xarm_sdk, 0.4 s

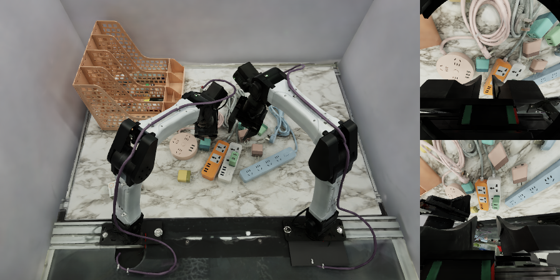R 295 -60 170, 10 18 -98, -45 -87 -21, 49. L 329 45 85, 31 -11 -94, -8 -99 9, 27. Camera -180 46 948, 50 -1 -87, -2 -100 0
right.set_servo_cartesian([295.5, -60.2, 169.7, -168.1, -0.2, -27.1])
right.set_gripper_position(481)
left.set_servo_cartesian([328.8, 45.3, 84.6, 174.7, -18.4, -3.2])
left.set_gripper_position(265)

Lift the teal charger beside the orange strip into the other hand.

right.set_servo_cartesian([267.1, -79.8, 302.6, -145.0, 4.6, -20.6])
right.set_gripper_position(497)
left.set_servo_cartesian([330.0, 53.6, 66.6, 180.1, -19.2, -10.0])
left.set_gripper_position(266)
